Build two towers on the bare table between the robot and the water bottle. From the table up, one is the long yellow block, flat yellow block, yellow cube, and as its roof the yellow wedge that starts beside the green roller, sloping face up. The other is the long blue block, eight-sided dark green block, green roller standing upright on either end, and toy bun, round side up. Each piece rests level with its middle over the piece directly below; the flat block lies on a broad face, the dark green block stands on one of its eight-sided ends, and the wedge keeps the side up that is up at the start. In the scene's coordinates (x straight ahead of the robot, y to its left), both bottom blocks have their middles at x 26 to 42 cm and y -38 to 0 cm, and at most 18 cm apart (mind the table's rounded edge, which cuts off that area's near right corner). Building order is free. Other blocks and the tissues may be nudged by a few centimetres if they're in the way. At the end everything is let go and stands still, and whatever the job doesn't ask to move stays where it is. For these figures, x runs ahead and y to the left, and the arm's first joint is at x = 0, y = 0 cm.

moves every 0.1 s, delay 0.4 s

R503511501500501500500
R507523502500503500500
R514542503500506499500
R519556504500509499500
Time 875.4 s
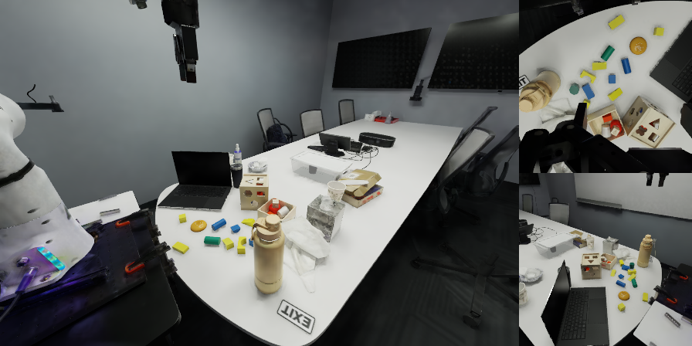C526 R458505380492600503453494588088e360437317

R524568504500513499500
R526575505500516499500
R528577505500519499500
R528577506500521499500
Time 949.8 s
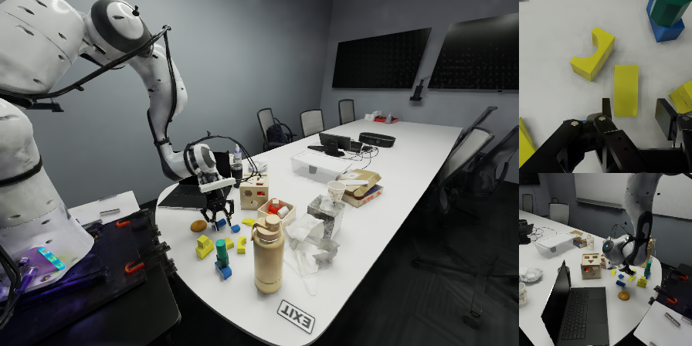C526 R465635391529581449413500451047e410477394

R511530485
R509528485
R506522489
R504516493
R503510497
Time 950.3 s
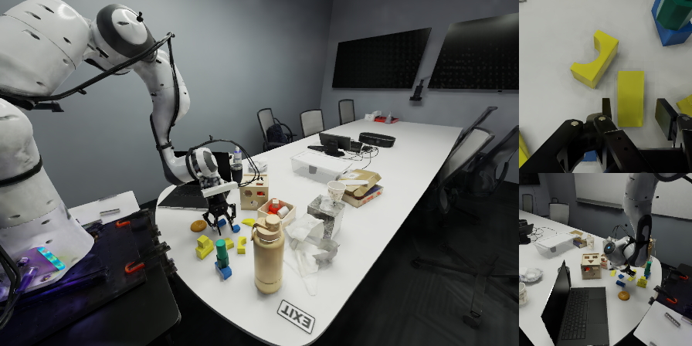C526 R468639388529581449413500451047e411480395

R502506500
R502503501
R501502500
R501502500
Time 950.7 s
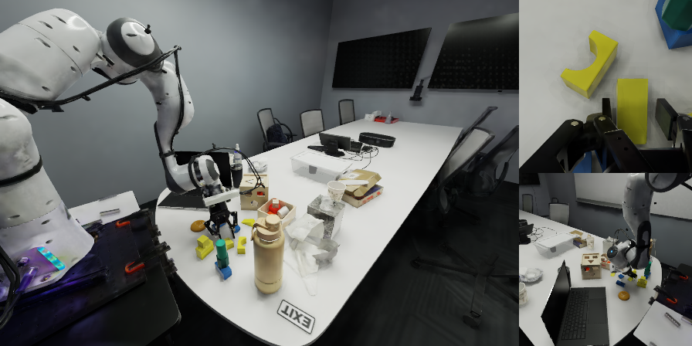C526 R469645384529580448413500451047e413485397

R500503499
R499502500501500501460
R498502500501500501460
R498501501500500501460
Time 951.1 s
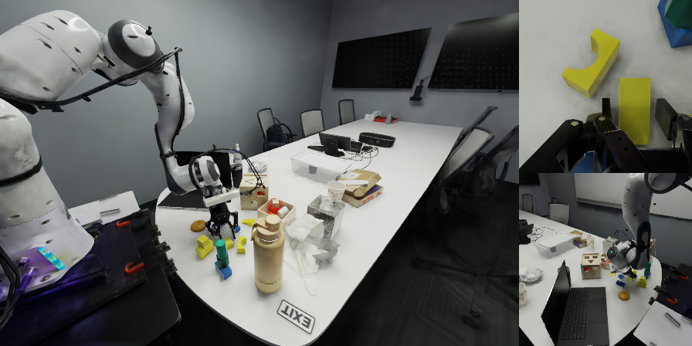C526 R469646384530581449413500451047e413486397

R498501501500500501466
R498490501500500501471
R498479501500500501471
R498459500500500501471
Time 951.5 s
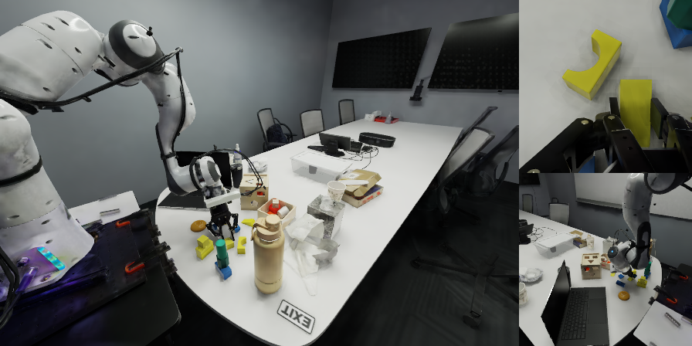C526 R470646384529581449413500451031e414486396

R498440497
R496422486
R493411475
R480422470498513502490
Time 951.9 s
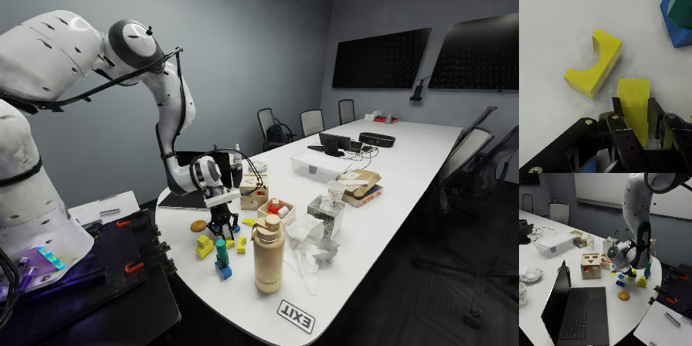C526 R470645385529581450413501451029e414485395

R467437469498526502490
R458459475499537503490
R455476481499543504490
R456489485499545504490
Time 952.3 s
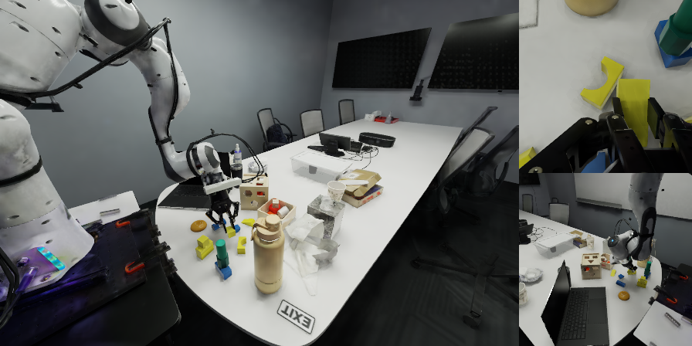C526 R472629384529581450412502452029e412472389

R459496488499547503490
R464502491499546502490
R467505494499544501490
R473510496499537501490
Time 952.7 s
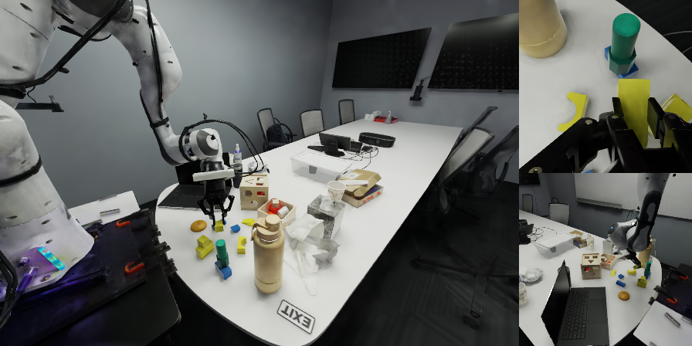C526 R463618378509582443401502487029e411462381

R476514498498532502490
R481516499498524502490
R485515501498519502490
R489510502498512502490
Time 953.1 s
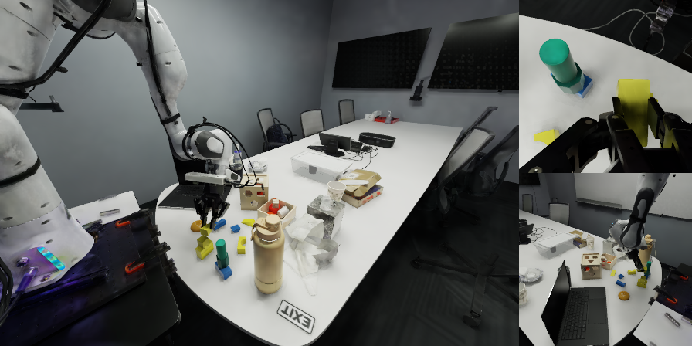C526 R454619375483582446405501532029e415462378

R491505503499507502490
R492501503499505502490
R492499503499504502490
R493498503499503502490
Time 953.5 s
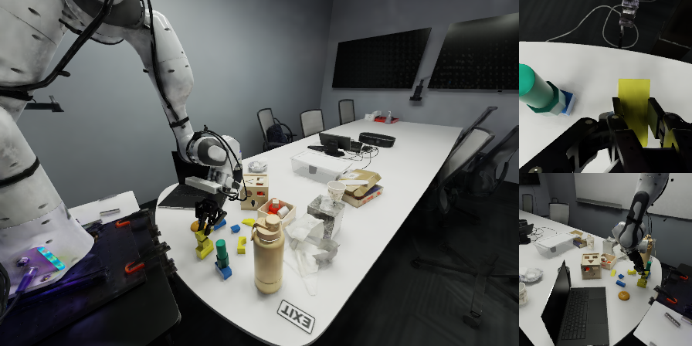C526 R451624373471582451415501553029e419465377

R493498502499503503490
R494498502499502502490
R496498501
R498499500
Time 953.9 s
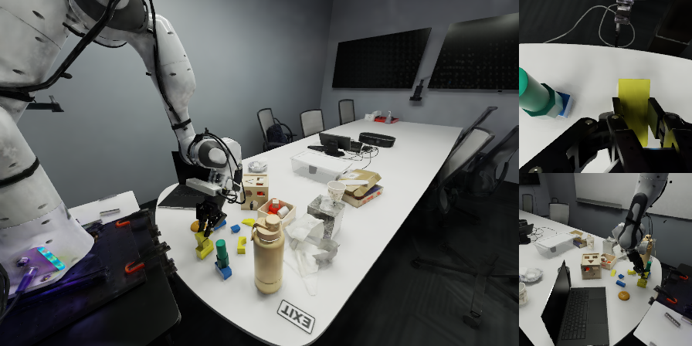C526 R450625374469582452417501556029e420466378

hold
hold
hold
hold
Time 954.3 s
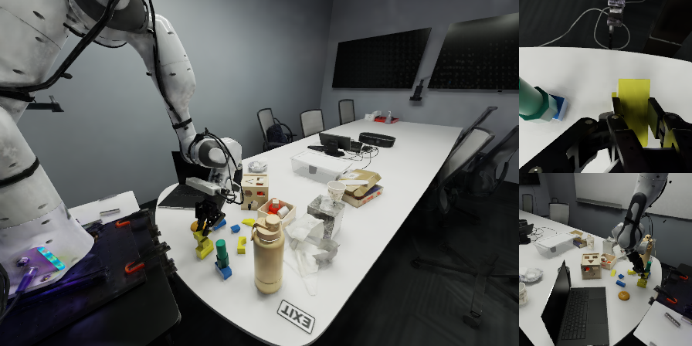C526 R449624374467581452418501558029e420467378

R500505500500498501490
R501509500500496501490
R501511500500496501490
R501512500501497500490
R502509500
R503507501
R504504501
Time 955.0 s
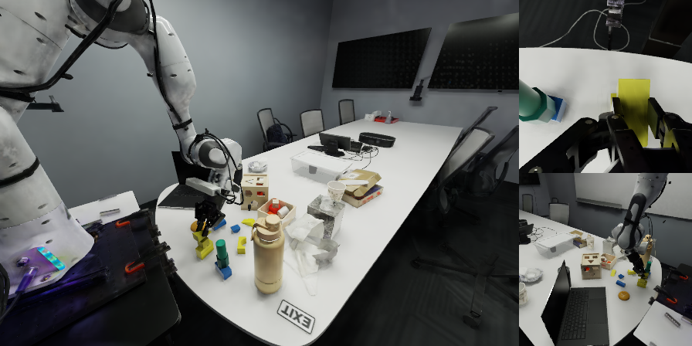C526 R448625374466581452418500557029e420467379

R504503502
R503503501
R503503501
R503503501502498499525
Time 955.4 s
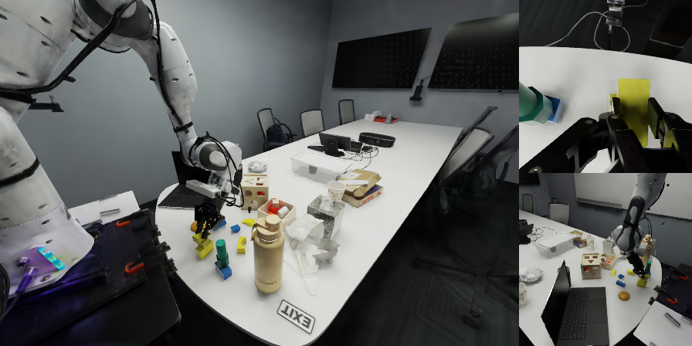C526 R448627374466580450418500557029e421469380

R501502500501499500525
R500501499500499500525
R500501498500500500517
R502491502500500499507
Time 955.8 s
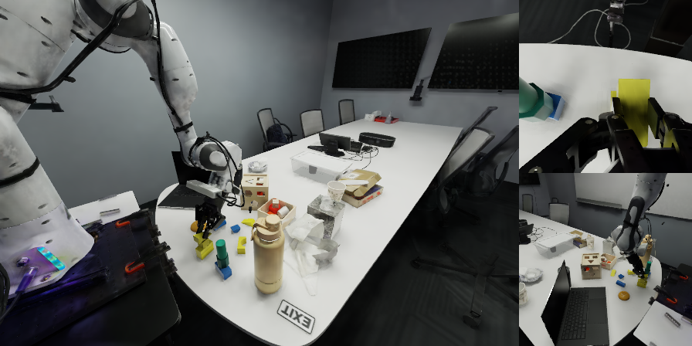C526 R449627375467581451417500556029e421469380

R503481505
R499477520505503496500
R494473534509505494500
R483482546515509489535
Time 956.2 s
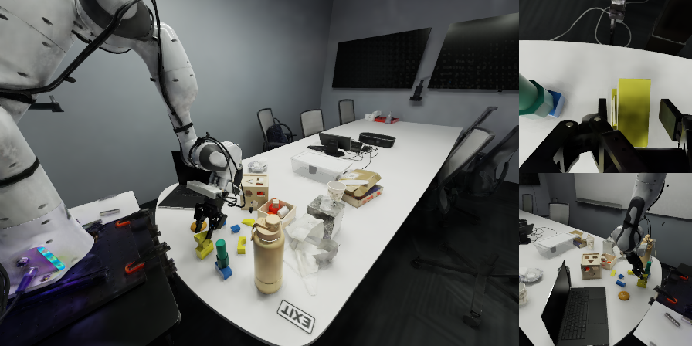C526 R449628375467581451417500555054e421469380

R472491551519512486535
R464500549521515483532
R461505546521516482522
R462508541520516482513
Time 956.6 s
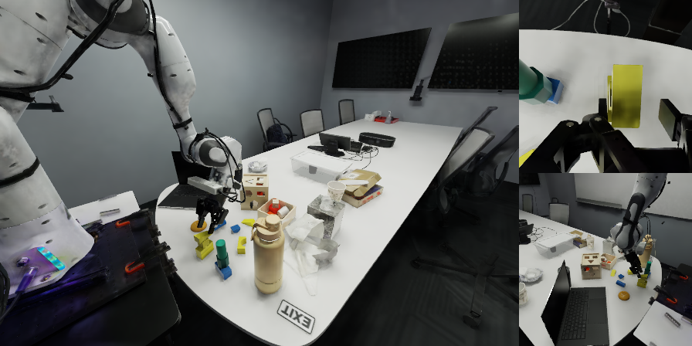C526 R450625381470585457417499556055e419466379

R464509537518515483500
R470511531514513486500
R475515526511511488500
R484518518507509492500
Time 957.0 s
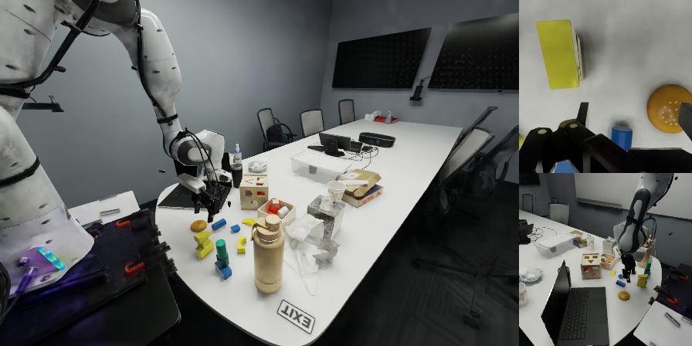C526 R443628398482597481424499565086e415462378

R490521511504507495500
R496516505502505497500
R499510503501504498500
R500505503500504499500
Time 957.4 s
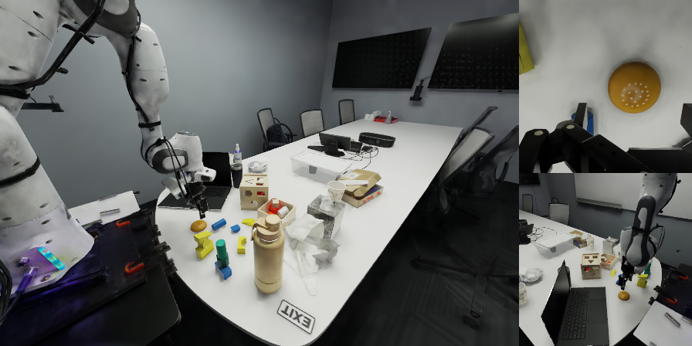C526 R434631409496600498431499573088e412463381

R500502504500504500500
R500501505500503500500
R499501504500503500500
R499501503
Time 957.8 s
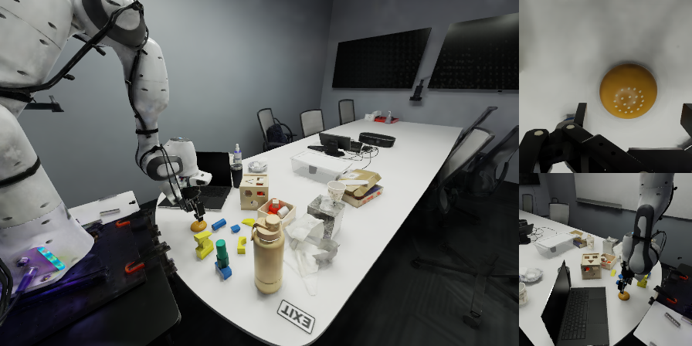C526 R432635409500600500433500574088e413468385

R498501502
R498501501
hold
hold
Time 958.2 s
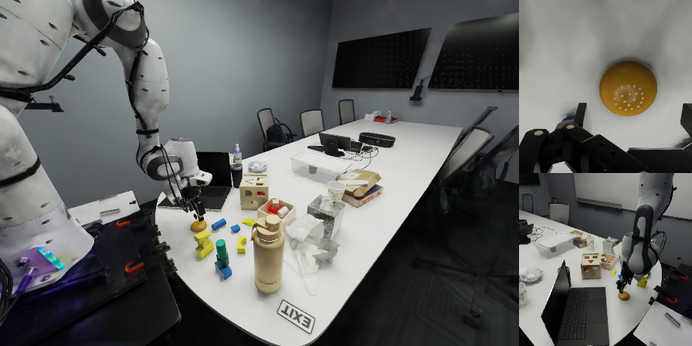C526 R433635410501600500434500575088e413468385

hold
hold
R502508501
R503517503
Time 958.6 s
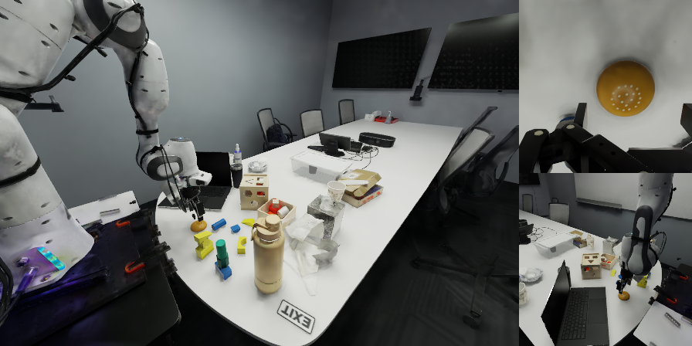C526 R432636411501600500435500576088e412469386

R503527503
R503535503
R502535501
R502533501
R501525500
R501517500
R502509501
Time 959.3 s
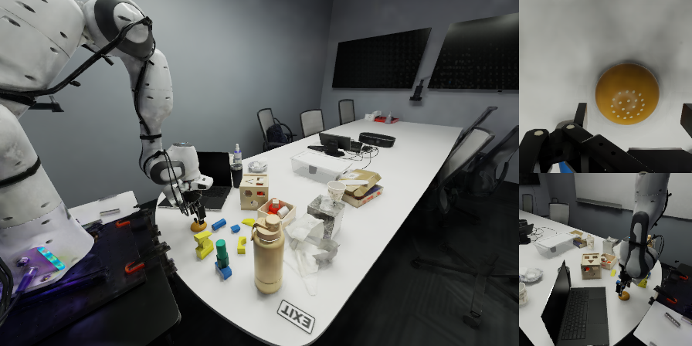C526 R432642411500600499435501576088e414474389

R503504501
R503500502
R503499502
R503499501
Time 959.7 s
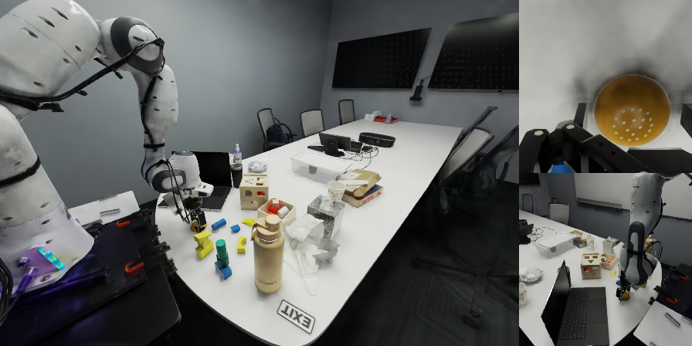C526 R432649410500600498435501576088e416481392

R503499501
R502499500501500500460
R501499499501499500460
R500500499501499500460
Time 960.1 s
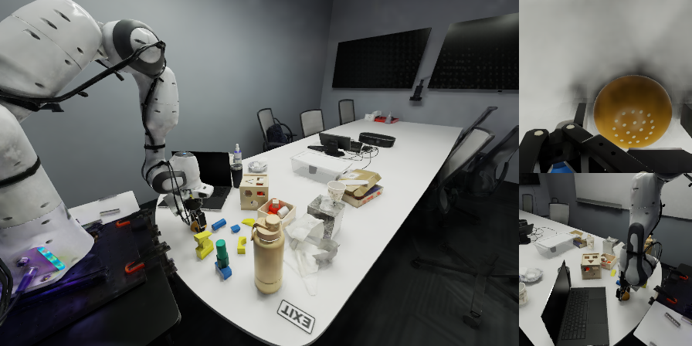C526 R432650411500600499436501576088e417482392

R499500499500498500460
R499488498500498500460
R499476498500498500460
R499453498500499500460
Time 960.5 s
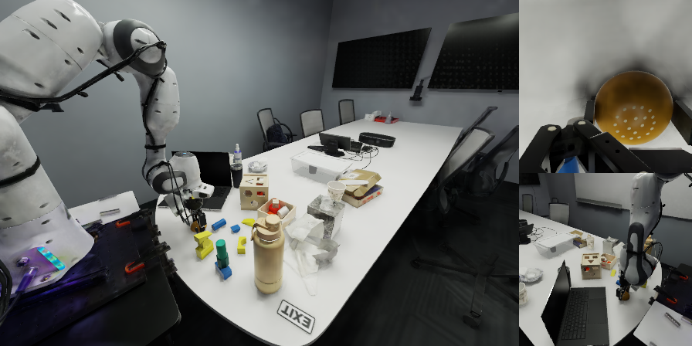C526 R433650411500600500436500577073e418482392

R499431499
R505414488499501501490
R509405475498503501490
R520412455497506502490
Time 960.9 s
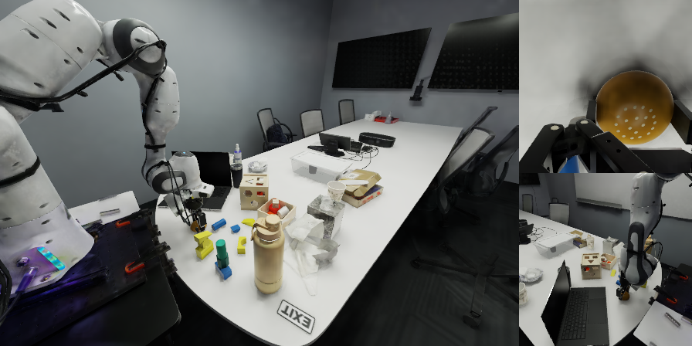C526 R433649411500600501436500577071e417480390

R526422440498508502490
R532440429498510502490
R535454423499510502490
R538468422499511503490
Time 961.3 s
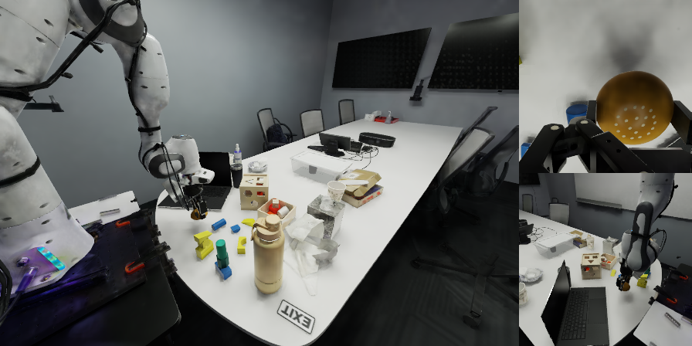C526 R437630410502600502437500577071e412464381

R539476424500510503490
R540484429500509503490
R540489434500508503490
R535495444500507503490
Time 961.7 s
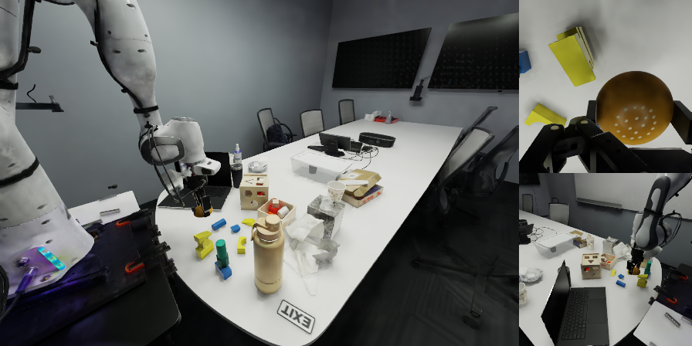C526 R449614390502600500445501583071e409450365

R532500455500505502490
R523506470500503502490
R516513482500502503490
R508512494500501503490
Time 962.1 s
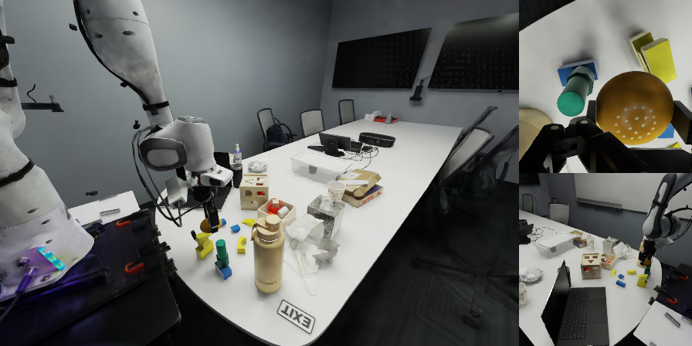C526 R463611367502600500454501589071e414447353

R504509501
R502505505
R502502505
R502500504
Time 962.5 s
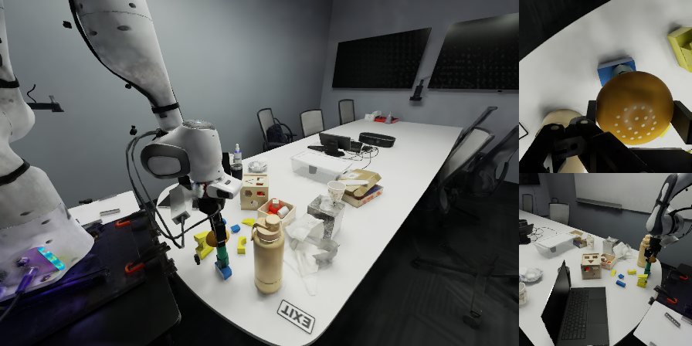C526 R470612355502600500457501590071e418449348

R502499503
R502499503
R500500502
hold
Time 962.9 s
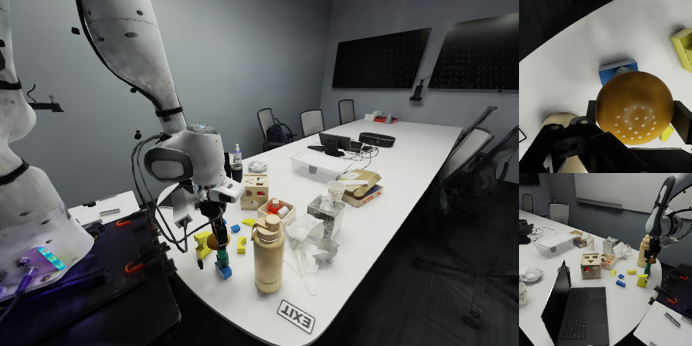C526 R470614355501600499457501590071e420450348

hold
hold
hold
hold
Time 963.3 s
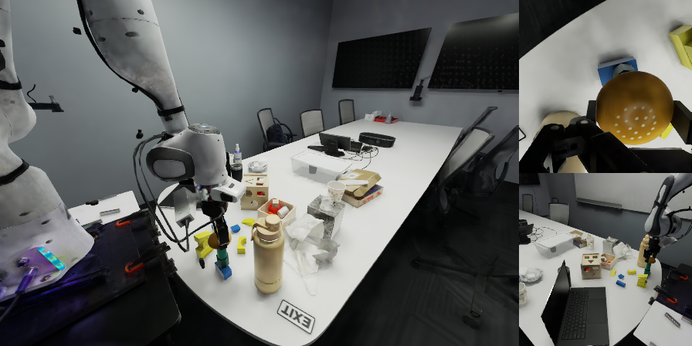C526 R471614356500600500457500590071e420450348

R499504501
R499509501
R500511501
R501512500
R503509499
R504505498
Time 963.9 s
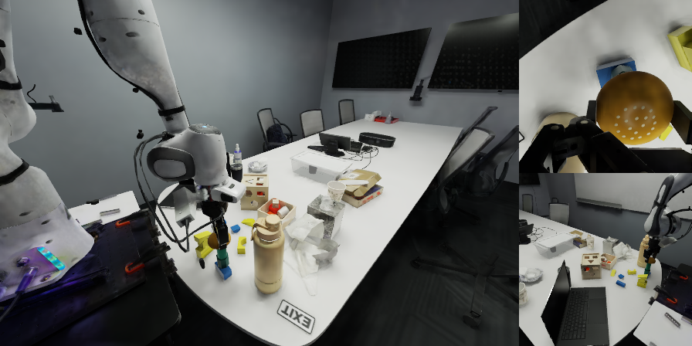C526 R470614356499600500457500590071e421451348

R505502498
R504501498
R504501499
R504501499
